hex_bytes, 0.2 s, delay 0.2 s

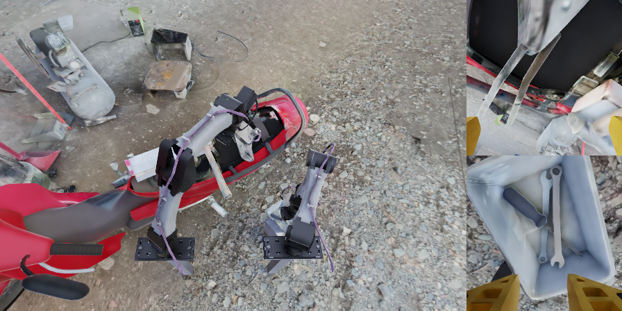R 286 1247 416, -6 99 8, 95 3 30, 31. L -8 767 608, -8 89 45, -54 34 -77, 92. Camera 1544, 0 85 53, 100 0 0

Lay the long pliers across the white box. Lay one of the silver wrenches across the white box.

8038057FA800800800AC980A7FB86B80380F803012
